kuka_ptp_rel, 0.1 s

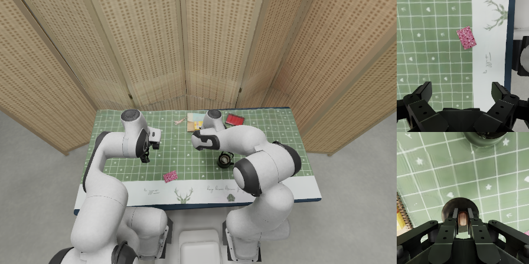R joints -2 12 25 -135 5 148 73, 474 -29 129, -1 13 -99, -99 16 3, 11. L joints 0 -41 0 -154 0 112 44, 323 251 317, -2 0 -100, -100 -1 2, 85. Camera -87 -7 1261, 49 1 -87, 3 -100 0

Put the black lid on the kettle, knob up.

R: PTP_REL {A1 -0.50, A2 -1.15, A3 -0.13, A4 -1.46, A5 1.71, A6 0.55, A7 -1.24}
R: GRIP(0.5)
